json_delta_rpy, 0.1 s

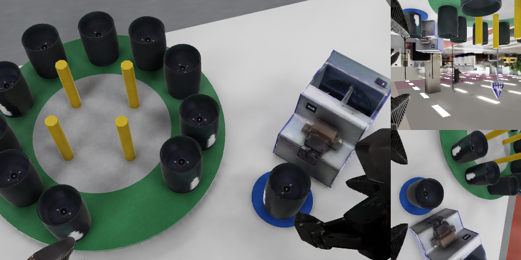R 366 -218 149, 60 23 -77, 36 -93 0, 87. L 330 114 220, 65 -76 0, 0 0 100, 87. Camera 122 13 838, 49 -9 -87, -17 -98 0

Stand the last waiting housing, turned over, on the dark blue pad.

{"right": {"position": {"x": 0.1, "y": 0.3, "z": 0.5}}, "left": {"grip": 0.92}}
